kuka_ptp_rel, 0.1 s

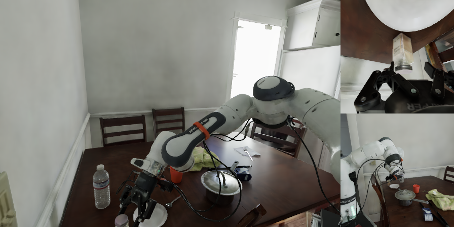R joints -44 66 60 -113 -21 153 -75, 583 277 92, -2 67 -74, -100 -1 2, 76. Camera 179 566 581, 61 -77 -22, -78 -62 3

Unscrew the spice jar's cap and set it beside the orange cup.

PTP_REL {A1 -0.01, A2 -0.05, A3 -0.04, A4 -0.18, A5 -0.07, A6 0.24, A7 0.18}
GRIP(75.8)
